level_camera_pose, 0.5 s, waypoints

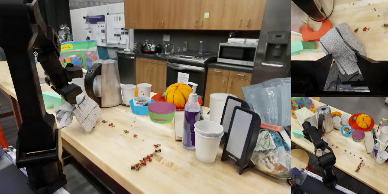R -285 249 675, 16 93 32, 68 13 -72, 53. Camera 357, 0 33 94, 100 0 0
R429562419516593532568513428053

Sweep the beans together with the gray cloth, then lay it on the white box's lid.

R423566419511594532567516428047
